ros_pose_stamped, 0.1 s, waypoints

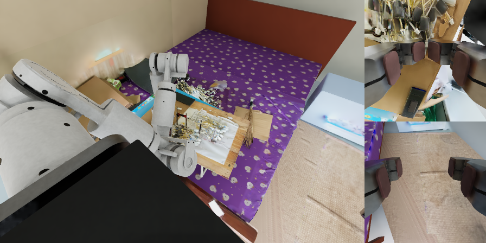R 717 -437 -7, 73 -3 -68, -4 -100 0, 101. L 381 488 16, 2 -5 -100, -85 -52 1, 13. Base. Head 45 50. Camera 44 47 798, 46 45 -76, 70 -71 0
right_pose: {position: {x: 0.7167, y: -0.4370, z: -0.0074}, orientation: {x: 0.916, y: -0.018, z: 0.401, w: 0.007}}
right_gripper: {position: 0.1010}
left_pose: {position: {x: 0.3806, y: 0.4878, z: 0.0156}, orientation: {x: 0.873, y: -0.488, z: 0.020, w: 0.018}}
left_gripper: {position: 0.0130}
base: {forward: 0.0000, left: 0.0000, turn_left: 0.000}
head: {pan: 0.778, tilt: 0.869}

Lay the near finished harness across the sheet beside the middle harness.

right_pose: {position: {x: 0.7164, y: -0.4371, z: -0.0073}, orientation: {x: 0.916, y: -0.016, z: 0.402, w: 0.007}}
left_pose: {position: {x: 0.3792, y: 0.4935, z: 0.0249}, orientation: {x: 0.871, y: -0.490, z: 0.019, w: 0.022}}
left_gripper: {position: 0.0124}
head: {pan: 0.760, tilt: 0.869}
